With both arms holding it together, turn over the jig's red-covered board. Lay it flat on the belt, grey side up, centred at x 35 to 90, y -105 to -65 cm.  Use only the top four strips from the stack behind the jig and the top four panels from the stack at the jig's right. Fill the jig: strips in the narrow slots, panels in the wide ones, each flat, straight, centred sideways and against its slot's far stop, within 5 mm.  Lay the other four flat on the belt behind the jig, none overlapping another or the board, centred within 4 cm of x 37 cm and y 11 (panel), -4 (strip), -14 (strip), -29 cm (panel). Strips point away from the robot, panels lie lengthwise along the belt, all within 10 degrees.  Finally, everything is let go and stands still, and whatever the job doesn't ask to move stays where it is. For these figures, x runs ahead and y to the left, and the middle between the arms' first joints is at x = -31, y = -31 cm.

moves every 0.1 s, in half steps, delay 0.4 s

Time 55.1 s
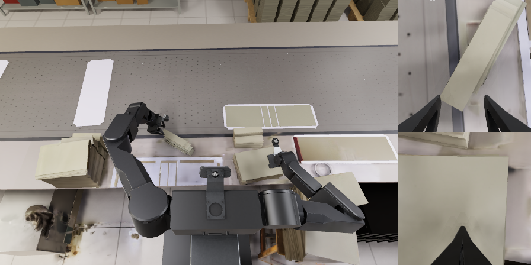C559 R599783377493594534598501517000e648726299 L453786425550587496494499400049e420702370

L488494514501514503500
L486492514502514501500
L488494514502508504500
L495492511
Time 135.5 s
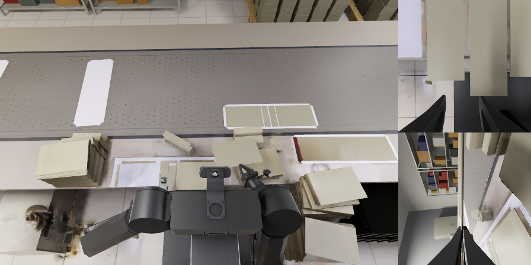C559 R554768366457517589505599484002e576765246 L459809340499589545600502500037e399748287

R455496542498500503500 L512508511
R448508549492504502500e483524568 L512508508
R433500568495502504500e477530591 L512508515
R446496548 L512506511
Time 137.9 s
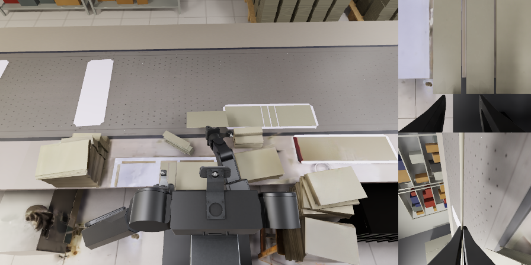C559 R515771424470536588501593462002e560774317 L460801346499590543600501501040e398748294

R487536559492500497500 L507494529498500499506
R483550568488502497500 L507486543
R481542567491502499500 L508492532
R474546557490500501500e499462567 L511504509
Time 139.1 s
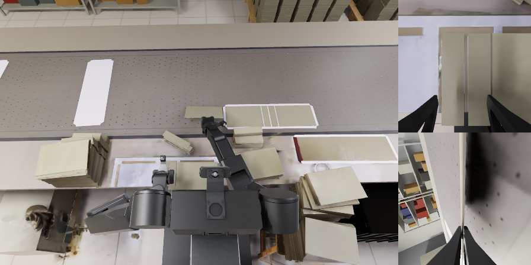C559 R510788450475544586498589454003e560763342 L459792362498589546600501501055e398747304

R501534488493498496515
R495524479495498497510
R494500469498498499507
R495482458
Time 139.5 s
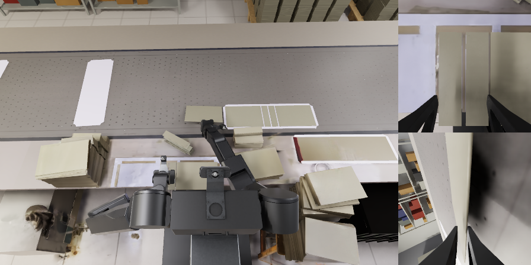C559 R510795448475549584498586449014e562763343 L460793362499589545600501501055e399748304

R493448471502498501516e524510485
R489428491503498502515e521498505
R492424504508496498509
R490432508507498500500
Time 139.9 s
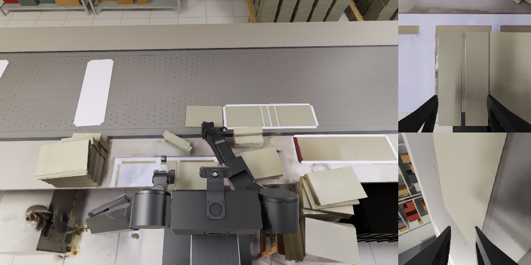C559 R511798444476552582500584446027e563764341 L460793362499589545600500501055e399748304

R491446506504498501509
R491456506503498502509
R490460508503498502506
R493464507
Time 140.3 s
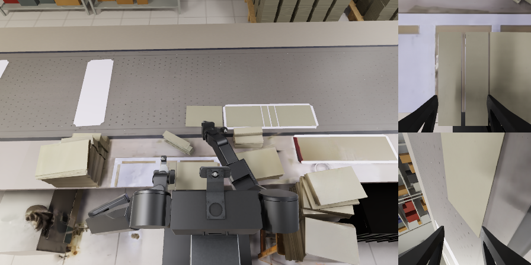C559 R511791440476553581500584445041e566766338 L460793362499589545600500501055e399748304

R494466508
R494468508
R494470508
R494470508
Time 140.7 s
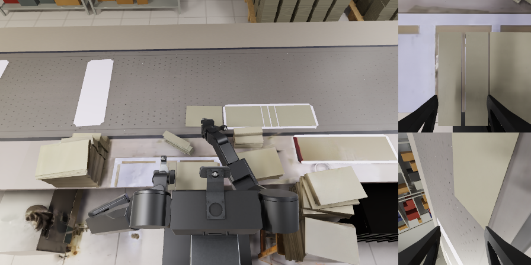C559 R510785439475553581501584446050e566765339 L460793362499589545600500501055e399748304

R493476507
R492482509
R493486507
R493488507
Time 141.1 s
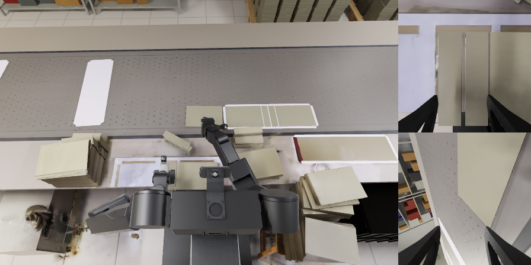C559 R510782439475552582501584446050e566765339 L460793362499589545600500501055e399748304

R493486507
R493488507
R494490506
R494498501
R496500499
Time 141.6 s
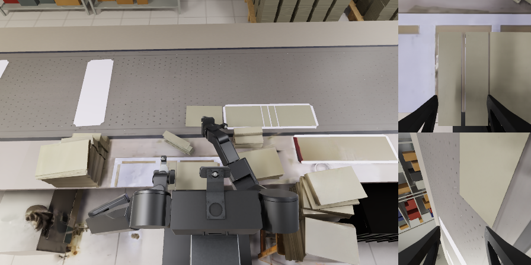C559 R510781439475552582501584446050e566765339 L460793362499589545600500501055e399748304

hold
R504498483499498497500
R510494468499496497500
R514482447502492497492
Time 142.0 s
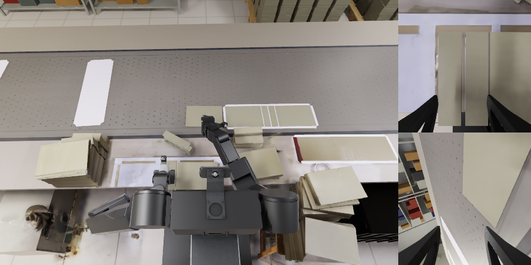C559 R510779440475551582500585447050e566765340 L460793362499589545600500501055e399748304

R529492428499490494492
R532494423500490493495
R524486425502490494494
R520480424503490495494e522522445
R521480422502490494500e519522443
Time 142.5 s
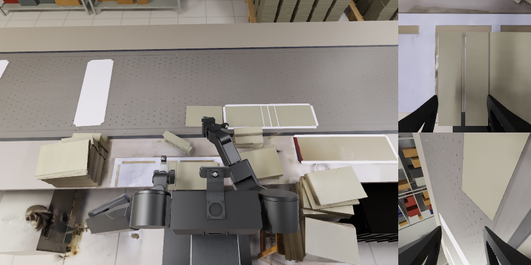C559 R512776435473553581503584446044e568766337 L460793362499589545600500501055e399748304

R520488446502494497500
R525484452505494496493
R531488439500494493493
R531488422500492493500
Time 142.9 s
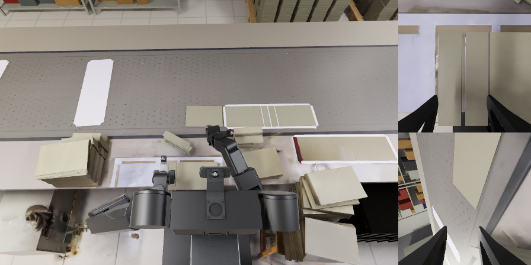C559 R516775420470555578511583445035e575770329 L460793362499589545600500501055e399748304

R518490445501494498500
R523488448501494496494e517508461
R528490437499492494494e520508456
R537486426502494494500
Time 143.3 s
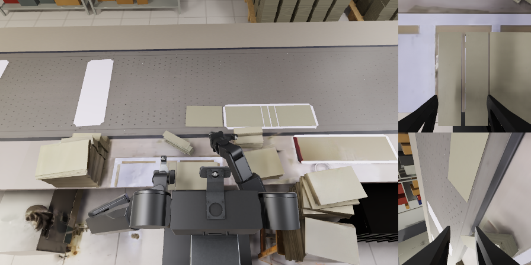C559 R520772410468556576516583446028e578772322 L460793362499589545600500501055e399748304

R553494435502494494500
R567498451503496495500
R568504459
R569510465
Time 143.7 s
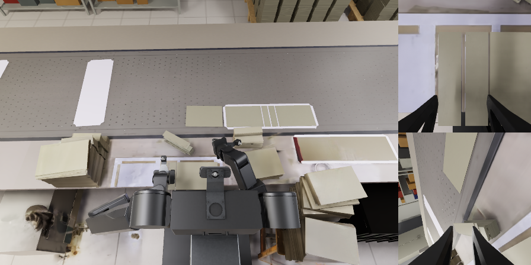C559 R524770399465558574521581446021e583773315 L460793362499589545600500501055e399748304

R569512469
R581518470e558484438
R554514476e531490454
R554512481
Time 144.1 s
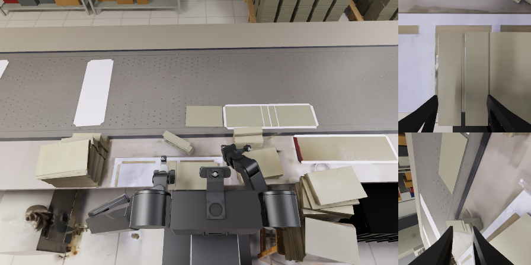C559 R535770390465558574524582447021e594772306 L460793362499589545600500501055e399748304

R561508478
R588518473497502493500
R557518476496502495500
R551506489495504497494e512492475
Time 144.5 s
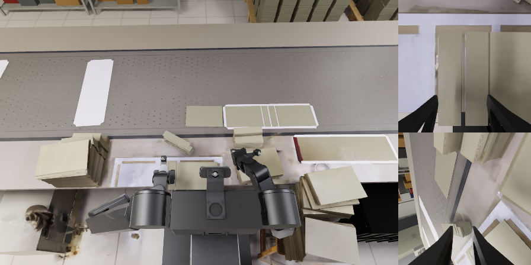C559 R546772387464558573524582447021e603770296 L460793362499589545600500501055e399748304

R560500492489506498494e505496482
R582496497492514494500
R572488500492514494493
R569486501488512492493
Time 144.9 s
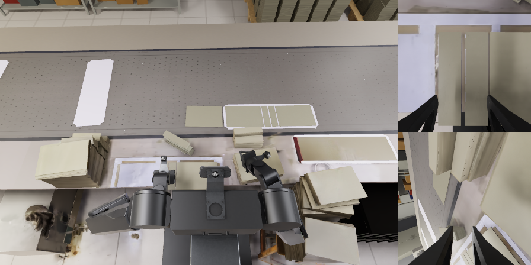C559 R558774384465559573525581447020e611766290 L460793362499589545600500501055e399748304

R559482509490510493500
R549476516494510494500
R532484510498506496500
R525490505497504498496
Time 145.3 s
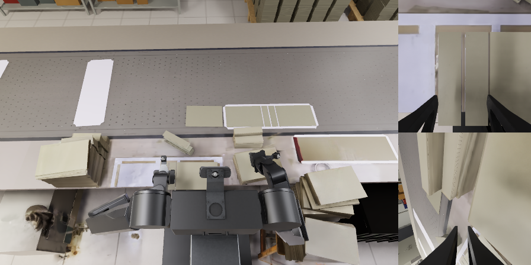C559 R571775383473567569522575437008e612765289 L460793362499589545600500501055e399748304

R528496502495504497500
R529492507498506496500e500500514
R524496504497504498500e499500512
R521496505497506498500
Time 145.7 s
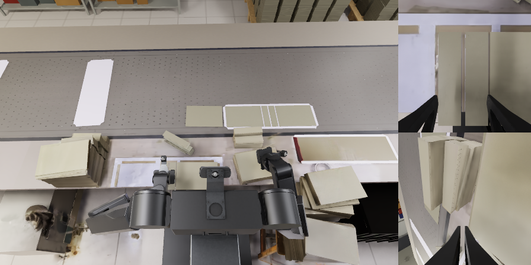C559 R579772384478570568520571433002e614764293 L460793362499589545600500501055e399748304

R516496506
R517496507497504498500
R517500504495504497500
R512502503
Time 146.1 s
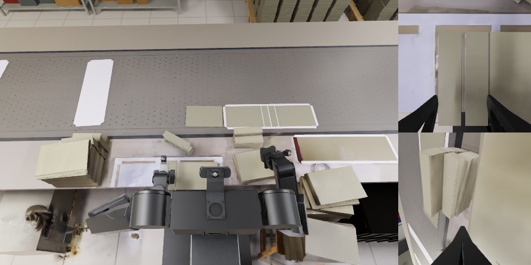C559 R583770385481572566519569430000e614764294 L460793362499589545600500501055e399748304

R511504502
R510506499
R510506499
R510506499
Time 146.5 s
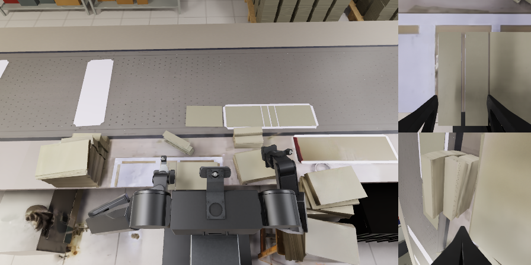C559 R584769386482573566519568429000e614764297 L460793362499589545600500501055e399748304

R510506499
R510506499
R506504499
R503504499
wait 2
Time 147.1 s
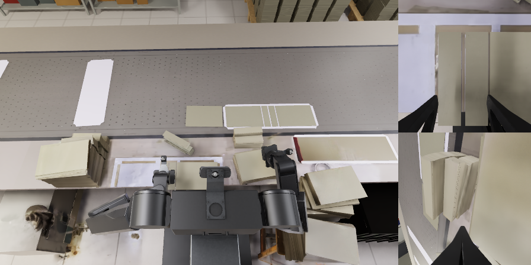C559 R585769386482573565519568429000e614764297 L460793362499589545600500501055e399748304

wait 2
R499512512500496500500 L506494513
R502524523502492501500 L513488528497500501500
R504548534497486501500 L521476555500500500484
R505562539496482499500 L523468573500500500484
R508568539494484498500 L522468571499500502492
R507560536494488498500 L524468572501500503489
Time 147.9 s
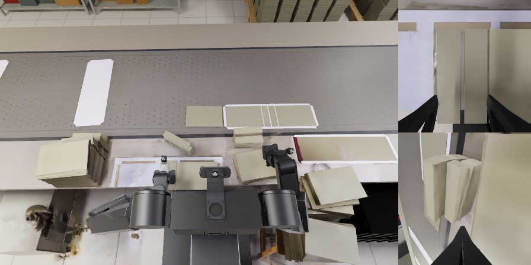C559 R586769387482573566518569430000e615763297 L461793361499590543600500501055e399748305

R503550536497490498500 L525472570501500503488
R500548536498492499500 L525472574501500503493e522472589
R501534520 L513482549e508466570
R501528510 L513486549499506504492
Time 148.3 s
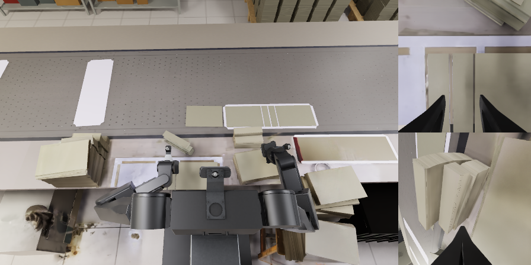C559 R587779396474572564526569433000e623758298 L466788373501592539600499500036e404749319

R496522509 L523494549495512504491
R493520507 L521496548495510504495
R492514504 L525496553498518503495e511462558
R489506505 L528516545493530507495e508456556
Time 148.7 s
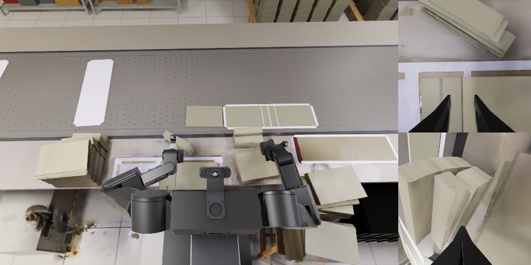C559 R587786401471572563529569434000e624756302 L472782384501592539600500498025e409745333

R489502502 L523514559498534513493
R489502502 L525516560496530509500
R489500502 L533522551494532508500
R489500502 L529520546494528508500e525468548
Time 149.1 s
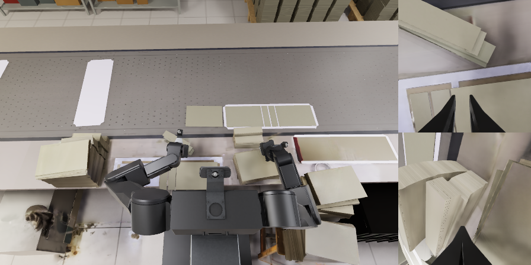C559 R588789402472573562529568433000e624756302 L479783391505594534599500484014e412741341

R487500501 L512512539498516506500e515468539
R489500502 L504516529501510506494
R491498503 L506524516498508503494
R492500502 L509530508495508504500
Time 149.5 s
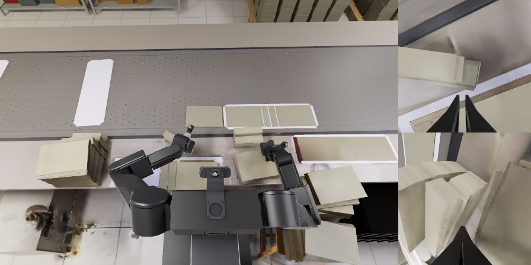C559 R588790402472573562529568433000e624756302 L486786399508595530592505461006e415737349

R494500501 L506520509
L499514509
L497514505e503492507
L499516502e503494507
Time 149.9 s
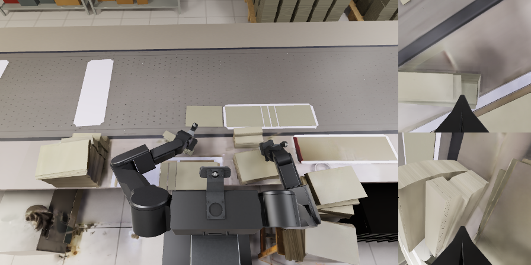C559 R588790402472573562530568433000e624756303 L489789405508595529587507451000e418733355

L498514503
L497508508
L497508505
L496510502
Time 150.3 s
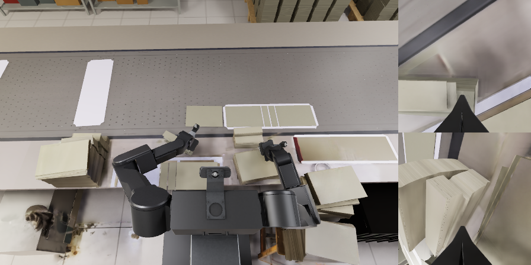C559 R587790402471573562529569433000e624756303 L491793405509596527586507449000e420734356

L496508502
L497506501
L498504499
L498504499
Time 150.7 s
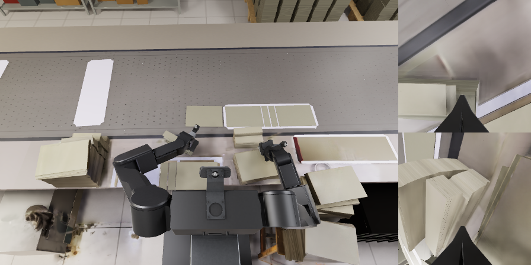C559 R587790402471573562529569433000e624756303 L490795406508596528586507449000e421733356

L498504499
L498504499
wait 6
R501500491
R502500482
